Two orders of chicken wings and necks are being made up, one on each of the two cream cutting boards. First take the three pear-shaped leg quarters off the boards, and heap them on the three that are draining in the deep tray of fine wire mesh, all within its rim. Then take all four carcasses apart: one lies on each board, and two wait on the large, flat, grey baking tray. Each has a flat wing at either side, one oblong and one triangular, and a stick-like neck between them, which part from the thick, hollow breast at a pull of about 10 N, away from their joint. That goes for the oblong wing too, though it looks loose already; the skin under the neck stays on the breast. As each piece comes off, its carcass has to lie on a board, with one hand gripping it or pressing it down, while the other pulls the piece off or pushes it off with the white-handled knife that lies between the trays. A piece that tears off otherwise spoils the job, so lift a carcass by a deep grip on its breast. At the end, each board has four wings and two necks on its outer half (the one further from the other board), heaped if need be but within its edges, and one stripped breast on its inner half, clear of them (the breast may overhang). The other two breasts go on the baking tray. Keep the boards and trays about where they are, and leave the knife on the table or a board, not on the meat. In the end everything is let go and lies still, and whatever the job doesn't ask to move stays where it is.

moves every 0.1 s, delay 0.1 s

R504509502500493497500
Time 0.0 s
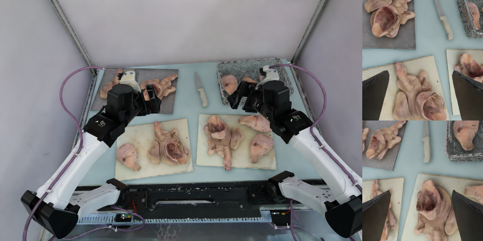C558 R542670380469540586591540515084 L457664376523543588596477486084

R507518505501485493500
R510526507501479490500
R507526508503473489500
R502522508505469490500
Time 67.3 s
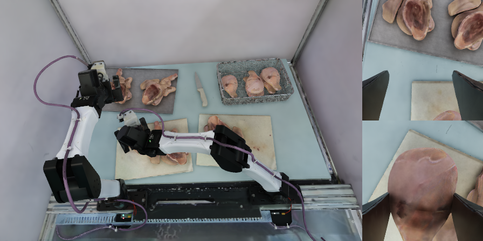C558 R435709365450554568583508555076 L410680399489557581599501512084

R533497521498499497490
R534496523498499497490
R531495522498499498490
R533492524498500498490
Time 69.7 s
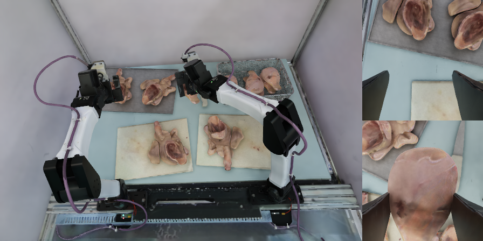C558 R497687412470557576594505533076 L410680399489557581599501512084

R532517516494496497490
R527516513495496497490
R530515516495497497490
R529515516495497497490
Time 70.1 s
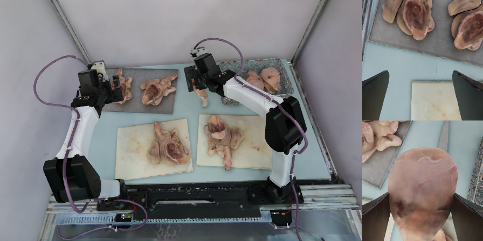C558 R506688418473559576595504531076 L410680399489557581599501512084

R530515519495496498490
R523514515495496499490
R525513519495497499490
R524512521495497499490
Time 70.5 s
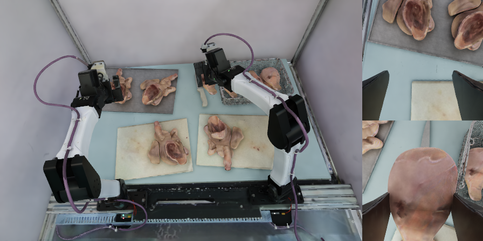C558 R518689424477560577596502527076 L410680399489557581599501512084

R526512525495496499490
R520515523496496499490
R522523525494496498490
R523531524492496498490
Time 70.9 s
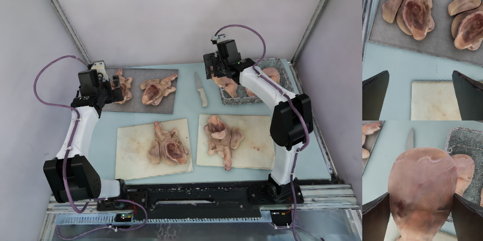C558 R528683430480558579597501524076 L410680399489557581599501512084

R525533527491496498490
R520531522492496499490
R522535522493496498490
R521538523493496499490
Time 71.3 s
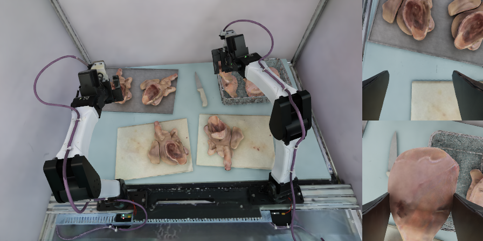C558 R537685437484560578598500520076 L410680399489557581599501512084

R522543526493495499490
R516540523493495500490
R514549519494495500490
R509554517495494501490
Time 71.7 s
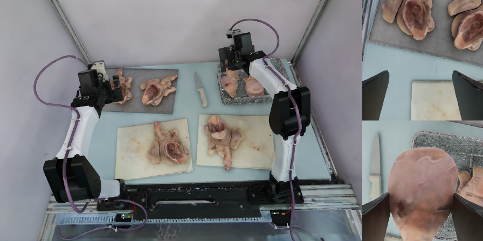C558 R544690442486562577598499518076 L410680399489557581599501512084

R506560518497493502490
R502557515497492502490
R503568512495493502490
R503573510494493502490
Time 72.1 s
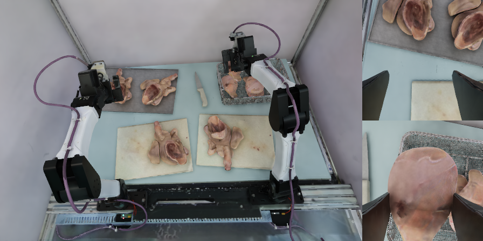C558 R548697446487562578598499518076 L410680399489557581599501512084

R503575510496493502490
R501575508496493502490
R499571506496494502490
R497557504497494502490
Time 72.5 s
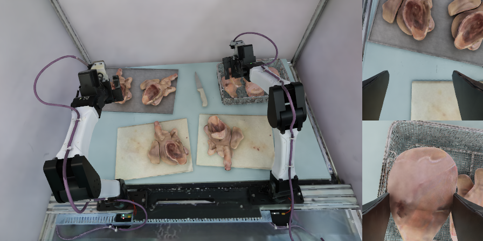C558 R551710448487563576598498518076 L410680399489557581599501512084

R495549500495493502490
R496544496494493502490
R496543493493494502490
R497546491491494502490
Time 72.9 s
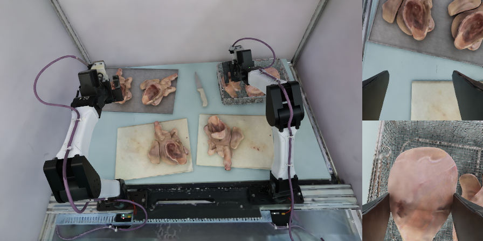C558 R551716449487564576598498519076 L410680399489557581599501512084

R497549489490494502490
R497550488489494502490
R498551486489494502490
R498551485488494502490
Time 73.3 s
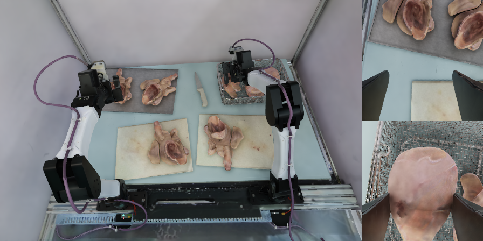C558 R551718448487565575598498519076 L410680399489557581599501512084

R498551484488494502490
R498548486489495502490
R498546487489495502490
R498545487489495502490
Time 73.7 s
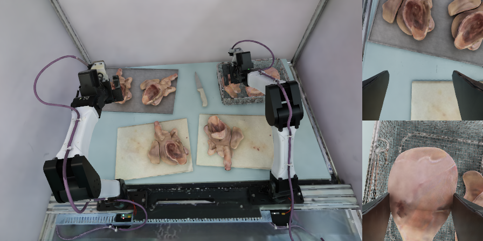C558 R551720447486566574598498519076 L410680399489557581599501512084

R498544487489495502490
R498544488489495502490
R498544488490495502490
R498541488490495501490
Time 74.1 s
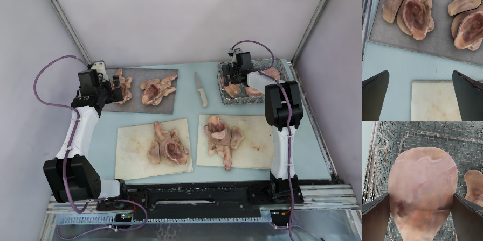C558 R551722447485567573598500520076 L410680399489557581599501512084

R499533489492496501490
R498532489492496500490
R498530489492497500490
R498530488492497499490
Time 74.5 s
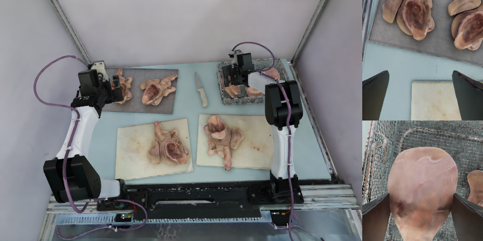C558 R551723447483567572598501522076 L410680399489557581599501512084

R498529488492498499490
R498529488492498499490
R499518493496499500514 L512509497495501500500
R499506498499499500508 L524518493489503500500
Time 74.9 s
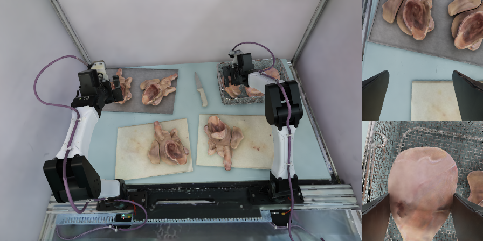C558 R551723447483567572598501522076 L410680399489557581599501512084

R500499500500500500508 L529523491486504499500
L535528488482504499500
R500502498 L533526487481503498500
R500502497 L529520488483502499500
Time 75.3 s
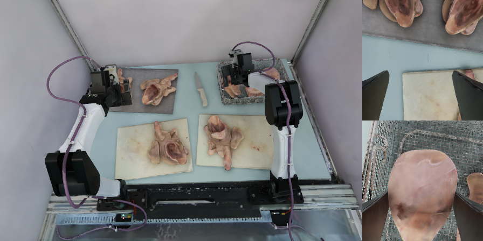C558 R551722448483566573597501522083 L421689396494569572600503505084

R500488497 L529519488484502499500
R500473497 L527519487484501499500
R500458497 L528519486484501499500
R500457497 L521514489487500499500
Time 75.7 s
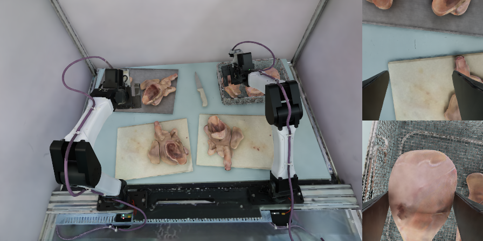C558 R551721448483567572597501522084 L430696394498579561600502500084

R501462496 L524517487485501499500
R500469496 L528519486484502499500
R501472496 L529519487484502499500
R499466483501499500500 L522514488487501500500
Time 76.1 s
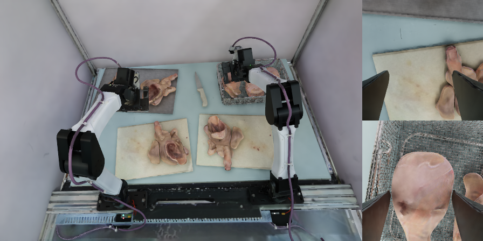C558 R551718448483568571597501522084 L437701392500586551600501497084

R497461469501498500500 L510505490492499500500
R496456456500496499500 L502497494496498499500
R496466460499496499500 L500495496
R492479458496496499500 L500495497
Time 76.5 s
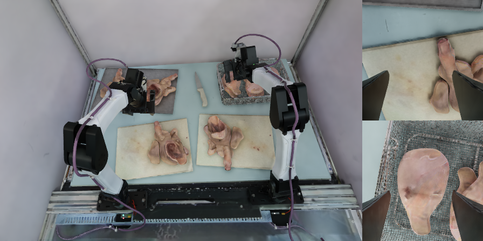C558 R551707443482564574597501523084 L441705390501590544600501495084

R489497452491495498500 L500495498
R485507441488495498500 L500495498
R486507450489495498500 L500497499
R483501449490495498500
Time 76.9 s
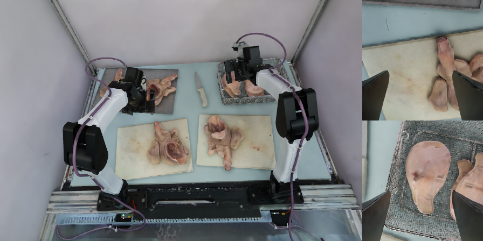C558 R550701435480563575596500526084 L441704390501590544600501496084

R481500449490495498500
R478505440488495498500
R483509449488496497500
R482512450488497497500
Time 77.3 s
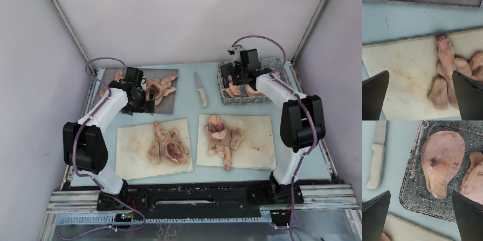C558 R542696424474564573594500534084 L441704389501590543600501497084

R481515451488498497500
R476520444487498497500
R482518451488499497500
R482517455489500497500
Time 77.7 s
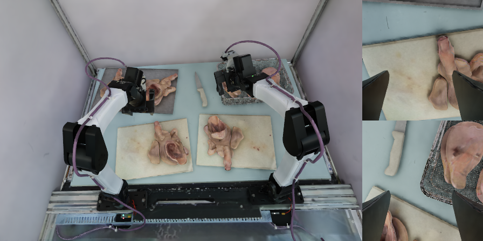C558 R533697414469565569592501540084 L441704389501590543600501497084

R482518458489501496500
R477522454489501495500
R483522459489501495500
R483522458489501495500
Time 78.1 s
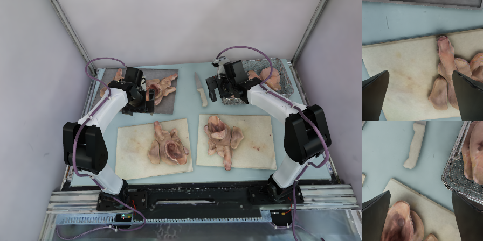C558 R525697408466566567590502543084 L441704389501590543600501497084

R485521460490502495500
R481522456490502495500
R486520461490502495500
R486519461491502495500
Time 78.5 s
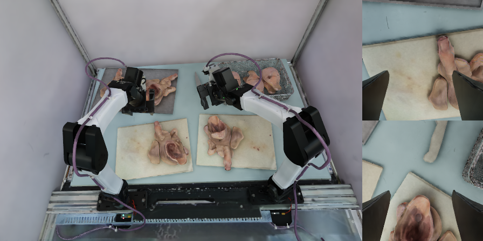C558 R514700399463568563588503548084 L441704389501590543600501497084

R487519463491502494500
R483522458491502493500
R488521463491502493500
R488524462491502493500
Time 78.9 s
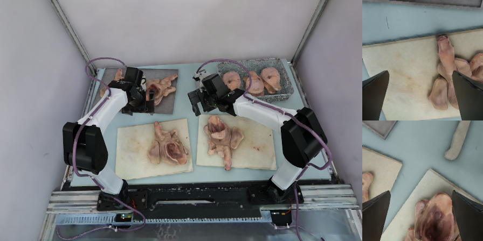C558 R505700391460568561586505551084 L441704389501590543600501497084

R490526464491503492500
R486529461490502491500
R491529465490502491500
R490531466490502490500
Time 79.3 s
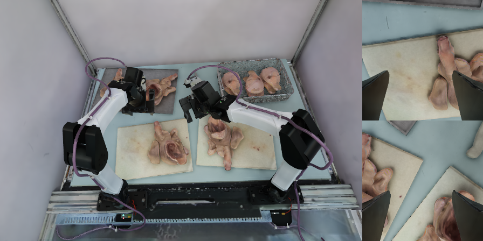C558 R497701385457568559584506553084 L441704389501590543600501497084

R489530468491503490500
R483528465492502490500
R488523470493502491500
R488521470493502491500
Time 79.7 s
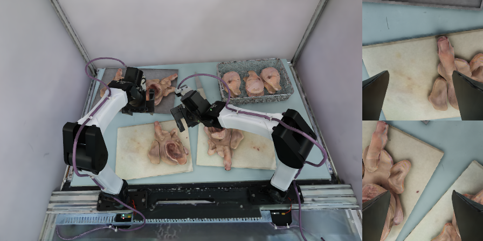C558 R489706377456571555583507556084 L441704389501590543600501497084

R488520472494503491500
R485521471494502490500
R489522472494502490500
R494523473494502489500
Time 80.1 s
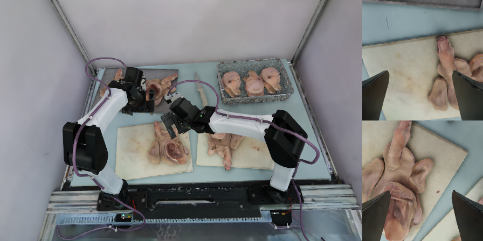C558 R478707369454572552580509559084 L441704389501590543600501497084

R500521478495503489500
R501519481495504490500
R502519481496503490500
R504519482496503490500
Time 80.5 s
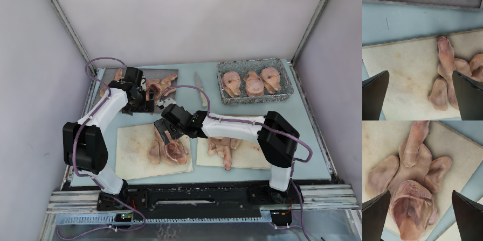C558 R473709365453573550579510560084 L441704389501590543600501497084

R507519485496503489500
R508518487496504489500
R509518487497504489500
R509518486497503489500
